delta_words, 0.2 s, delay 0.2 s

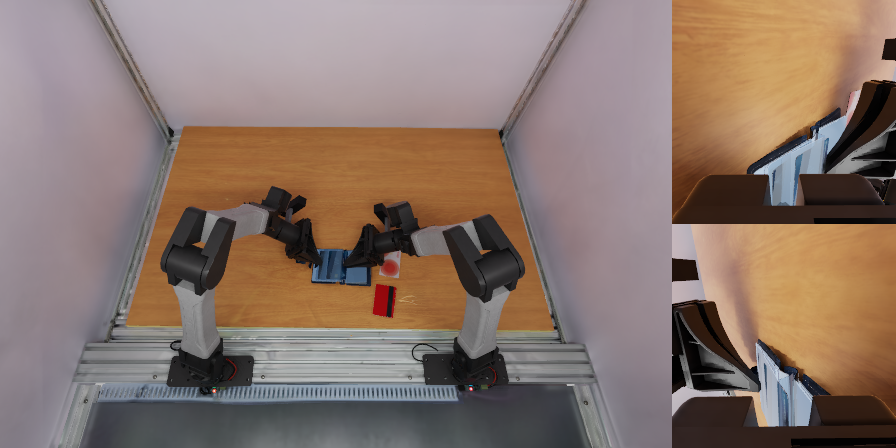R 41 923 409, -86 51 4, 51 86 -6, 9. L -41 927 417, 76 64 -8, 64 -76 -3, 0. Camera 947, 1 86 50, 100 -1 0

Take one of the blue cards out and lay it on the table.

R left 2 down 1 away 1 tipaway 0 open 1 L left 18 down 24 near 3 ccw 1 tipleft 5
